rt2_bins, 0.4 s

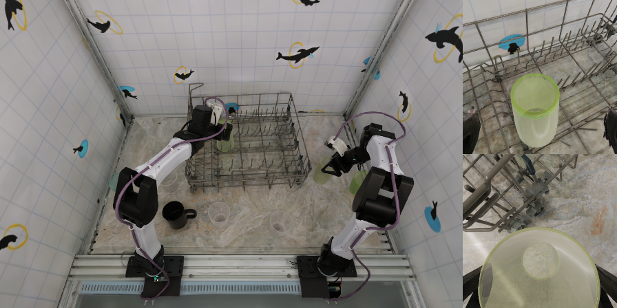R 348 -353 147, 24 47 -85, 75 -65 -15, 75. L 490 75 232, 76 -36 -54, -40 -92 5, 95. Camera -171 15 971, 57 2 -82, 0 -100 -2

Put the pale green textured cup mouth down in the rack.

0 92 141 140 157 143 108 69 100 116 143 94 136 142 0
